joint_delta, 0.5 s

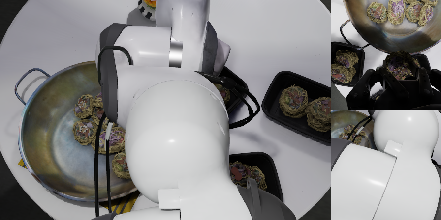R joints -17 30 -13 -101 11 130 67, 583 -312 159, 1 3 -100, 98 -20 0, 59. Camera 141 -13 1105, 40 -25 -88, -53 -85 0

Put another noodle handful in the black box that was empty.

R448527488539507484446460
